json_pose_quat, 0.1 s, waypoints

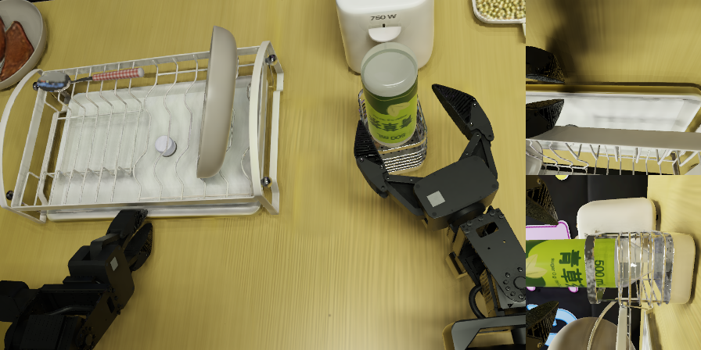R 482 -193 153, 89 46 0, -46 89 0, 92. L 358 187 25, 75 4 -67, 67 3 75, 20. Camera 168 -207 718, 34 27 -90, 9 -96 -26
{"right": {"position": [0.482, -0.193, 0.153], "rotation": [0.686, -0.167, 0.688, 0.168], "gripper": 0.092}, "left": {"position": [0.358, 0.187, 0.025], "rotation": [0.282, 0.630, 0.661, 0.296], "gripper": 0.020}}

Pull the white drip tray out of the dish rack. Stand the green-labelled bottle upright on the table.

{"right": {"position": [0.489, -0.189, 0.153], "rotation": [0.685, -0.165, 0.688, 0.171]}, "left": {"position": [0.361, 0.187, 0.023], "rotation": [0.281, 0.634, 0.656, 0.297]}}
